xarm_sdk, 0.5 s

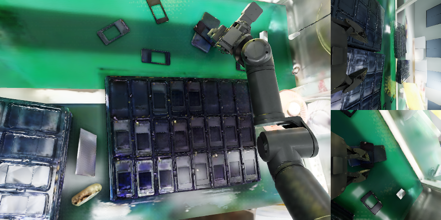R 548 -555 17, 26 -42 -87, -85 -52 0, 34. L 482 448 219, 76 -30 -58, -37 -93 -1, 92. Camera 341 80 845, 3 -37 -93, -37 -87 33
right.set_servo_cartesian([548.1, -555.1, 17.5, -179.8, -29.9, -58.7])
right.set_gripper_position(311)
left.set_servo_cartesian([482.4, 448.1, 219.1, -179.5, -54.6, -22.2])
left.set_gripper_position(850)

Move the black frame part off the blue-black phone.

right.set_servo_cartesian([548.1, -555.0, 16.9, -179.8, -30.1, -59.0])
right.set_gripper_position(0)
